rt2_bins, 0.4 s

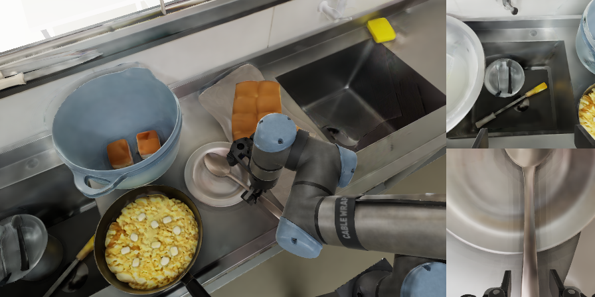R 374 -227 47, -1 0 -100, 32 -95 0, 42. L 379 407 432, 47 -1 -88, -1 -100 1, 88. Camera 152 5 798, 46 -24 -86, -47 -88 0

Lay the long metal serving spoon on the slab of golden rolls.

0 128 128 125 128 128 128 132 128 128 128 128 128 128 0
